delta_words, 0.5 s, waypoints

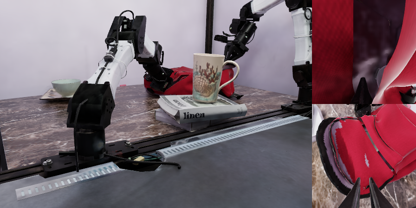R 315 128 1245, -56 81 -17, -26 3 96, 21. L 62 243 1197, 47 66 59, 52 -74 42, 0. Camera 269, 0 25 97, 100 1 0

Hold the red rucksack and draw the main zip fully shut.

R right 3 up 11 away 4 tipaway 8 cw 2 tipright 25 open 1 L left 15 down 14 near 6 tipnear 4 ccw 2 tipleft 1
